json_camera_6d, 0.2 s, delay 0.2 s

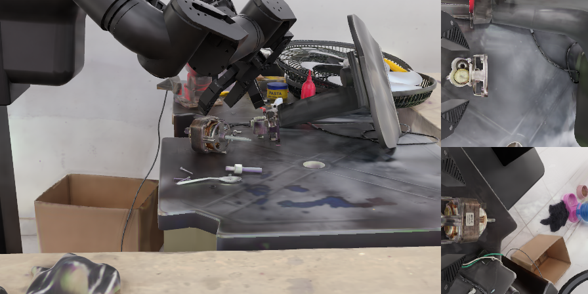R -16 -87 1396, -48 65 59, 60 -24 76, 93. L 98 -111 1493, 40 88 25, -3 29 -96, 71. Camera 428, 0 -95 -30
{"right": {"position": [-0.016, -0.087, 1.396], "rotation": [-0.638, -0.721, 0.270, 0.599, -0.244, 0.763], "gripper": 0.093}, "left": {"position": [0.098, -0.111, 1.493], "rotation": [0.917, -0.373, -0.145, -0.035, 0.288, -0.957], "gripper": 0.071}}

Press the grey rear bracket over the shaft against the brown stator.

{"right": {"position": [-0.028, -0.054, 1.416], "rotation": [-0.632, -0.726, 0.270, 0.597, -0.234, 0.768], "gripper": 0.091}, "left": {"position": [0.102, -0.074, 1.510], "rotation": [0.934, -0.332, -0.128, -0.025, 0.299, -0.954], "gripper": 0.066}}
